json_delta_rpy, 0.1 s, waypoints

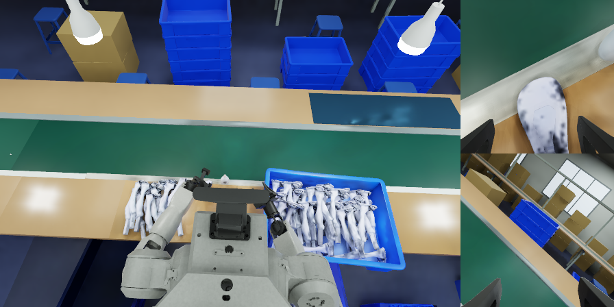R 454 -128 311, 89 44 9, 30 -74 60, 61. L 593 168 39, 51 -26 -82, -46 -89 -1, 67. Camera -98 -6 1460, 54 2 -84, 4 -100 0

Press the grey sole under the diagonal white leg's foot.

{"right": {"position": {"x": -0.4, "y": 0.8, "z": -0.6}, "rotation": {"roll": -0.1, "pitch": 0.0, "yaw": -0.4}, "grip": 0.69}, "left": {"position": {"x": 14.7, "y": -9.5, "z": -15.2}, "rotation": {"roll": 0.3, "pitch": -0.7, "yaw": -0.9}, "grip": 0.74}}
